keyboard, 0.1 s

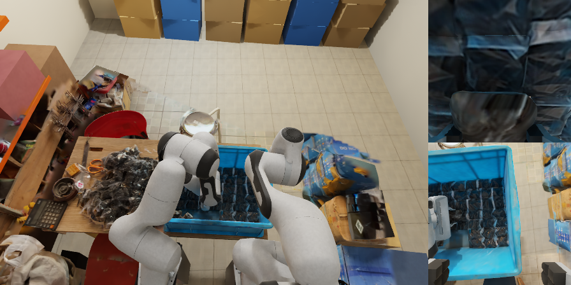R 253 903 422, -2 100 0, 99 2 -16, 78. L 17 1321 482, 42 91 3, 7 -6 100, 46. Camera 1382, 2 85 53, 100 -3 0

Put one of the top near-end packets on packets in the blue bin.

L> x6
